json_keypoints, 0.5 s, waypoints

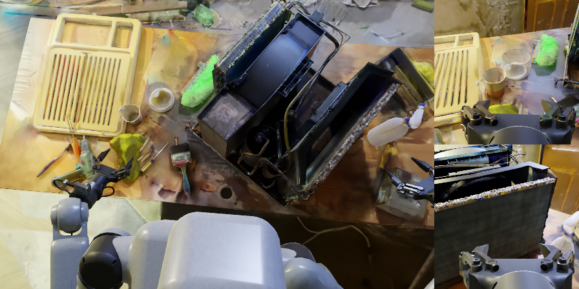R 302 -569 329, 70 41 -59, 51 -86 1, 89. L 295 331 178, 78 -22 -59, -26 -96 0, 89. Camera 119 -25 1293, 21 2 -98, 8 -100 0
{"right": {"points": [217.8, -617.2, 399.7, 273.9, -521.4, 328.5, 329.5, -615.7, 329.6]}, "left": {"points": [201.9, 356.8, 248.9, 280.7, 278.1, 178.3, 309.6, 383.6, 177.8]}}

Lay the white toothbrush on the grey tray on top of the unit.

{"left": {"points": [190.3, 428.1, 239.3, 266.4, 348.1, 167.2, 297.8, 452.9, 167.0]}}
